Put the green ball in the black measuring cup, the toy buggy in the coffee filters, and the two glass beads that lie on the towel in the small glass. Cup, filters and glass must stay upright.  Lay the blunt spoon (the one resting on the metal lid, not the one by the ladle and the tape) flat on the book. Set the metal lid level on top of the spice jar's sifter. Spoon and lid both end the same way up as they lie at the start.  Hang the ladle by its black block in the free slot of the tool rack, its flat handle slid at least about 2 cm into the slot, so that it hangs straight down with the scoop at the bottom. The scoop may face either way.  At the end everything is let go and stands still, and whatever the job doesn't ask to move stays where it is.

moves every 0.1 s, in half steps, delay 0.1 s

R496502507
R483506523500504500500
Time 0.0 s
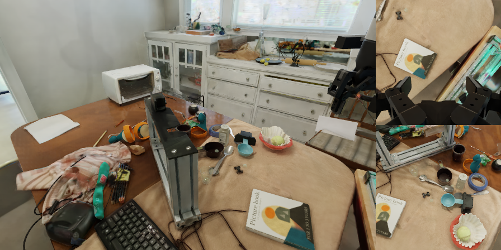C532 R601558355501600501600499506085

R467512548500510500500
R444524578500516500500
R418540609500522500500
R390562634499528502500
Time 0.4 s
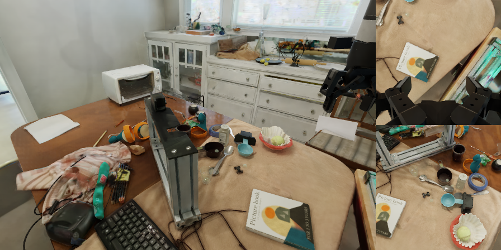C532 R598559360501600501600499503085

R366588654499534502500
R342616665499538502500
R373600628499530502500
R359624627499532502500
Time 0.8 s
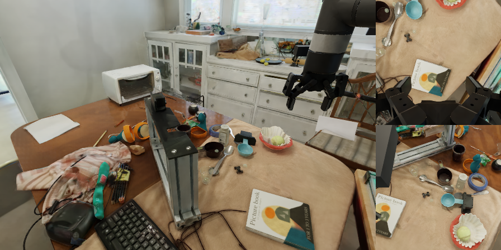C532 R583568377501600501599499489085

R348650622499534502500
R329684622499538502500
R361654594500530500500
R355676584498532499500
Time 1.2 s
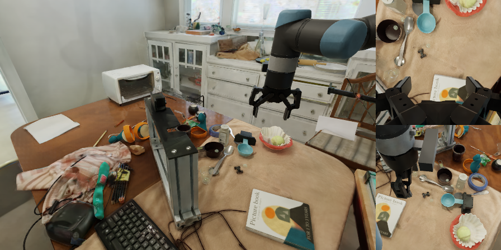C532 R563587395500600501596500474085

R357692571498532499500
R354712560497532501500
R386672542497526501500
R394672530499524502500
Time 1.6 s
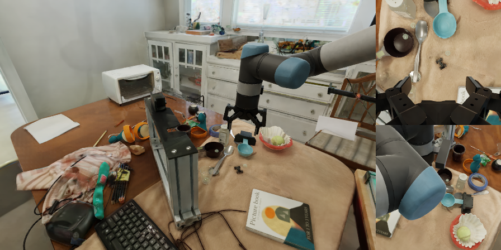C532 R548606403500600501593500463085

R406662519500522500500
R417650512500520500500
R435622506498516499500
R457584501498510499500
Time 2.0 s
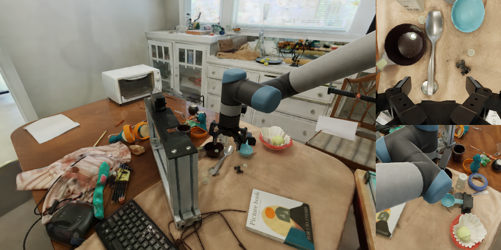C532 R536627406500600500588500453085

R475552498
R486530496
R493516496
R496510495
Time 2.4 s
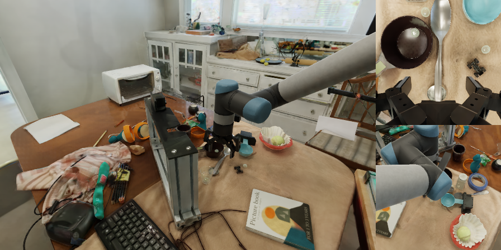C532 R533632407500600500587500451085

R498506496
hold
hold
hold
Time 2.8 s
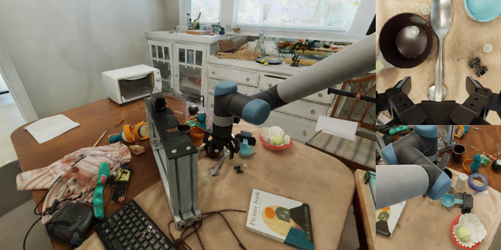C532 R532634406500600500587500451085

hold
hold
R500504500500502500460
R501510498500504500460
R499516497500506500460
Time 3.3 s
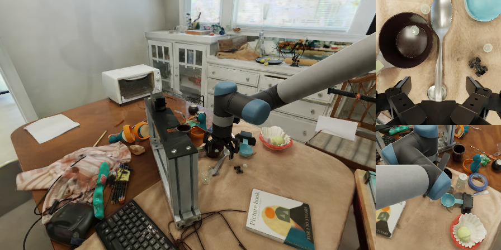C532 R532634406500600500587500451085

R500520496500508500490
R500528496500506500460
R500534496500504500474
R500540496500502500486
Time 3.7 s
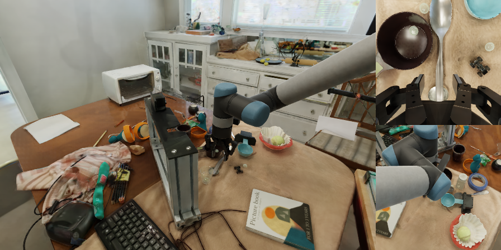C532 R532635406500600500586500449045

R502544497500502500487
R503540495
R503534495
R503528495
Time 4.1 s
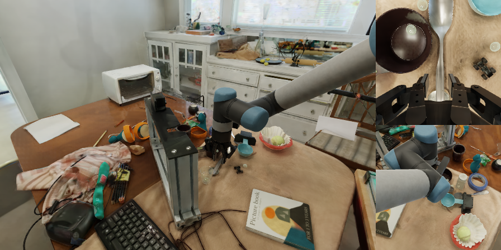C532 R532640406500600500585500448031

R503522495
R502516497498500499468
R502512497498500499468
R502508497498500499468
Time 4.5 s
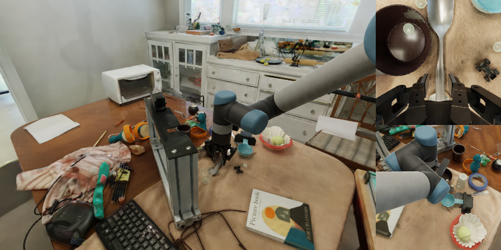C532 R532642406500600500585500448032

R502506497
R502504497500500500482
R501502498500500500485
R501502498500500500485
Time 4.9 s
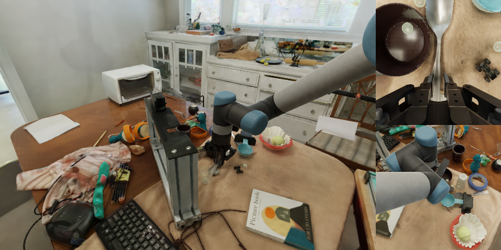C532 R532642406500600500585500448015

R501502498500500500485
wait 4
R501490498
R501478498
R502468497
R501456498
R500448500
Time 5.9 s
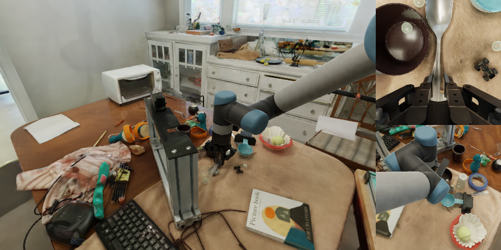C532 R532641405500600500585500448015

R499444502
R498442503
R497440505
R497438505
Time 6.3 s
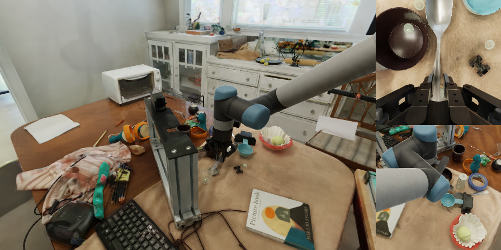C532 R533636405501600499585499448015

R497438505
R497436505
R497436505
R497448505
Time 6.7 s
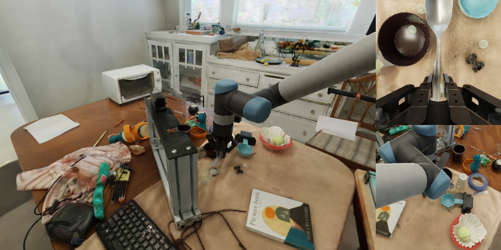C532 R533630405501600499585499448015

R497460505
R496472507
R496478507
R497484505
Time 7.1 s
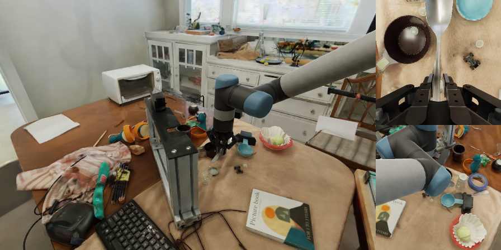C532 R533627405500600499585499448015

R497490505
R499496502
hold
hold
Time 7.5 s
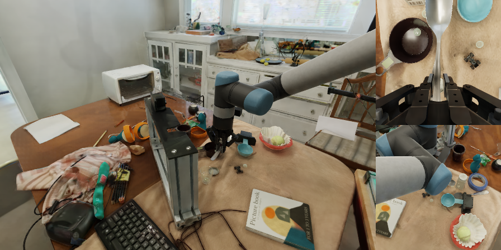C532 R532625405500600500585500448015

R500504500
R500504500
R501504498
R501504498
R501504498
R501504498
R501504498
R504506490498502499490
R511506467499510497490
R524508432499522497490
R539510390500536496490
R556510351502550497490
